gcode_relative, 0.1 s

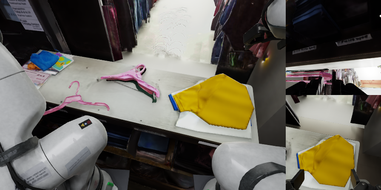R 353 -303 948, 49 -3 -87, -1 -100 3, 90. L 282 578 596, 72 -53 -46, 62 78 8, 20. Camera -111 15 1259, 64 8 -77, 8 -100 -4

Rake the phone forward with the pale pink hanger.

T2 G91 G1 X-22.0 Y12.0 Z-6.6 A0.8 B-0.8 C2.4 S0.3
